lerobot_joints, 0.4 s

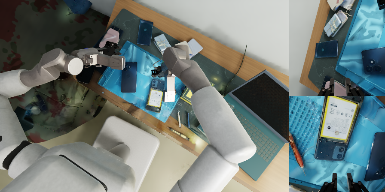R joints 107 10 -130 -65 -30 -60 13, 480 -20 74, -2 23 -97, -45 87 21, 19. L joints -37 61 40 -124 0 52 -42, 485 181 154, 66 -28 -69, -75 -27 -60, 21. Camera 220 -79 892, 17 8 -98, 44 -90 0
{"right_j1.pos": 106.7, "right_j2.pos": 9.8, "right_j3.pos": -130.5, "right_j4.pos": -65.0, "right_j5.pos": -30.0, "right_j6.pos": -59.6, "right_j7.pos": 12.9, "right_grip.pos": 27, "left_j1.pos": -37.2, "left_j2.pos": 60.5, "left_j3.pos": 40.1, "left_j4.pos": -124.2, "left_j5.pos": 0.0, "left_j6.pos": 52.1, "left_j7.pos": -41.6, "left_grip.pos": 30}

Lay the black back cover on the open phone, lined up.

{"right_j1.pos": 106.1, "right_j2.pos": 7.8, "right_j3.pos": -130.5, "right_j4.pos": -63.6, "right_j5.pos": -25.7, "right_j6.pos": -58.7, "right_j7.pos": 14.6, "right_grip.pos": 27, "left_j1.pos": -42.8, "left_j2.pos": 63.1, "left_j3.pos": 46.3, "left_j4.pos": -123.7, "left_j5.pos": 4.7, "left_j6.pos": 45.0, "left_j7.pos": -49.5, "left_grip.pos": 28}
